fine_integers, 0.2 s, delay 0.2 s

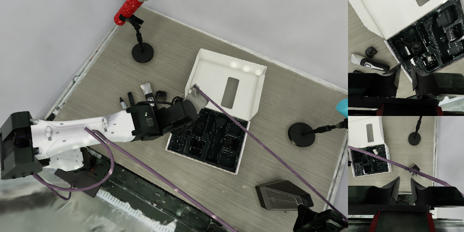R 200 -334 283, 76 1 -65, 1 -100 0, 35. L 294 49 114, 54 -24 -81, -38 -93 3, 31. Camera 144 -3 770, 23 13 -97, 47 -88 -1
20011,-33425,28282,-28506,-112,-13086,3546,29431,4921,11443,28041,-5380,9071,3134

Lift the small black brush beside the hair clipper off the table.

20009,-33412,28279,-28509,-117,-13093,3616,29627,13015,11280,29989,605,9664,3103
